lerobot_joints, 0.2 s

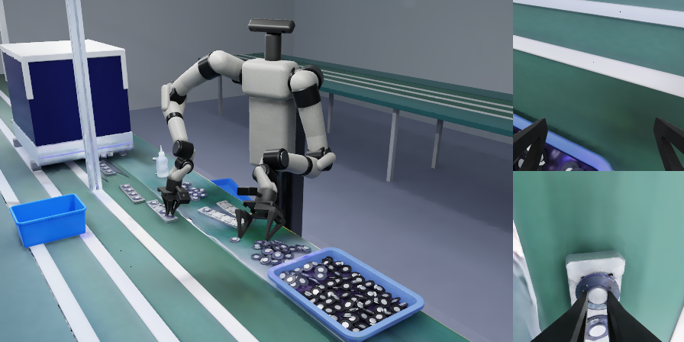R joints -21 62 -62 -117 8 60 -12, 353 -252 30, 17 -11 -98, 89 -41 20, 16. L joints 3 17 3 -120 3 66 -3, 590 282 185, 73 13 -67, -2 -98 -20, 89. Torso joints 680. Base. Camera 1628 960 825, -79 -51 -34, -54 84 0
{"right_j1.pos": -20.6, "right_j2.pos": 62.3, "right_j3.pos": -62.4, "right_j4.pos": -116.7, "right_j5.pos": 7.7, "right_j6.pos": 59.9, "right_j7.pos": -11.6, "right_grip.pos": 18, "left_j1.pos": 3.1, "left_j2.pos": 17.3, "left_j3.pos": 3.2, "left_j4.pos": -120.4, "left_j5.pos": 2.6, "left_j6.pos": 65.9, "left_j7.pos": -2.6, "left_grip.pos": 99, "t1.pos": 680.0, "forward.pos": 0.0, "left.pos": 0.0, "turn_left.pos": 0.0}

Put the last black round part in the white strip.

{"right_j1.pos": -20.9, "right_j2.pos": 62.3, "right_j3.pos": -62.7, "right_j4.pos": -116.6, "right_j5.pos": 8.1, "right_j6.pos": 59.6, "right_j7.pos": -12.8, "right_grip.pos": 1, "left_j1.pos": 3.1, "left_j2.pos": 17.3, "left_j3.pos": 3.2, "left_j4.pos": -120.4, "left_j5.pos": 2.6, "left_j6.pos": 65.9, "left_j7.pos": -2.6, "left_grip.pos": 99, "t1.pos": 680.0, "forward.pos": 0.0, "left.pos": 0.0, "turn_left.pos": 0.0}
